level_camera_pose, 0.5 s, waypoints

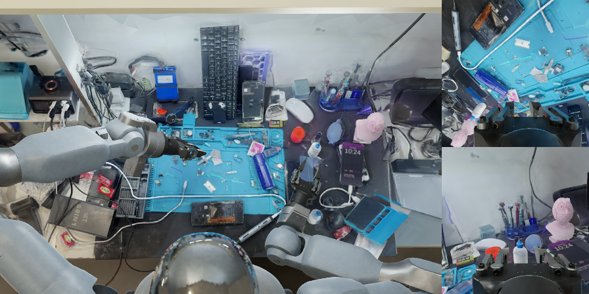R 292 1167 424, 39 24 89, 90 8 -42, 43. L -49 1100 436, 59 78 20, -69 35 63, 25. Camera 1269, 1 93 38, 100 -1 0
R573792356539524589590508458043 L488775359559578520431535563025

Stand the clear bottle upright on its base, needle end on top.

done
